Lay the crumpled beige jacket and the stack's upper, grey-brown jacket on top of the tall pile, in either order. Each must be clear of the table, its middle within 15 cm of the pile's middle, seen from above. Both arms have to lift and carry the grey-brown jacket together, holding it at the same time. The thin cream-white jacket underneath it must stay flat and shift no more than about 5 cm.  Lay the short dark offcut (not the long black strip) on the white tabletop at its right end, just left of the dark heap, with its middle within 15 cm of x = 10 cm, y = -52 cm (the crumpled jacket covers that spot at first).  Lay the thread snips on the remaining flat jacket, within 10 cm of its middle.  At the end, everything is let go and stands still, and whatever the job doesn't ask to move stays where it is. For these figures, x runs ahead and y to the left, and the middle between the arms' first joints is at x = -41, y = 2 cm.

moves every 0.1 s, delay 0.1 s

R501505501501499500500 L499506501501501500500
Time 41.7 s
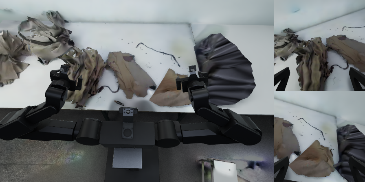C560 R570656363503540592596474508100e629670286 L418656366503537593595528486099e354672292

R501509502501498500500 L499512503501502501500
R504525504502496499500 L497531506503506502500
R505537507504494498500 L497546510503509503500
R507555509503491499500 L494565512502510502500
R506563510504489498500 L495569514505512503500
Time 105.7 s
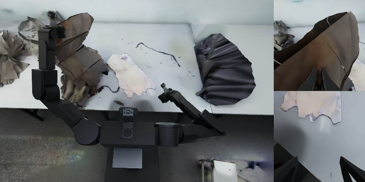C560 R549758388464579549579498562070e625724313 L382656453507548587600502491009e368678348

R417501496498494501500 L478518498498499499491
R417503495497494501500 L490526499497500500491
R417507491497488501500 L499529499496501501491
R421510492498485500500 L502529498497501501491
R428518494497484498492e449506546 L505531497497502501491
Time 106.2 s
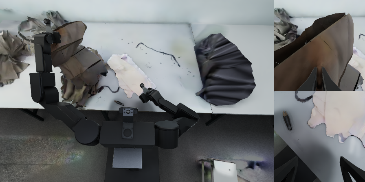C560 R511759386459581543571499570070e600745340 L371671454505556583600499495009e366682345

R428521493497483497492e449500544 L507531498497502502491
R432525493498482495491 L508527498497502502491
R430528491497482497500 L510524499498503502491
R443538495497487497495 L508527499498503501491
R455544501498491497500e463504513 L507530498497502501491e498517499
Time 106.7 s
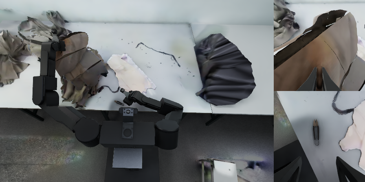C560 R477770382451583526546500589057e577749357 L371692454505565576600499495009e364688344

R473547503498496497500e476505506 L506526498497502501491e499515499
R484545506499500497500 L508519500499502500491
R490531504 L509505501
R492524497 L509499501502502501491
R494514495 L509495501502502501491
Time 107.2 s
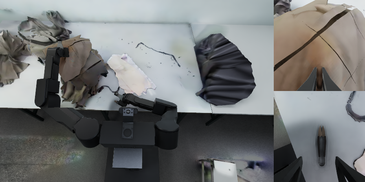C560 R467786384451584524542499591054e568752359 L370707453504571571600499495009e364694343

R495508496 L508491501503502501491
R495504496 L508491501503503500491
R495504496 L508491501503503500491
R495504495 L507491501503502500491
R495504496 L506491501503501501491
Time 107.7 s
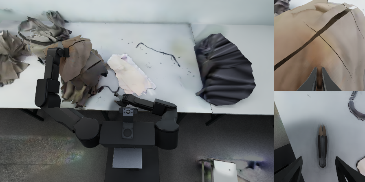C560 R467788384451584523542499591054e567752359 L371707453504571571600499495009e364694343

R496504496 L506492500
R499503498 L504494500
L501495500
L499496500
L499497500
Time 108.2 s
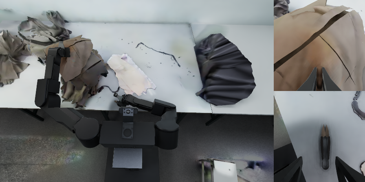C560 R466789383451584522542500591054e566753358 L373706453505570572600500493009e364694343

L499497500
L499498500
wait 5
R499502501 L500504500
R498503502 L500509500
R496508504 L501510499499500500514
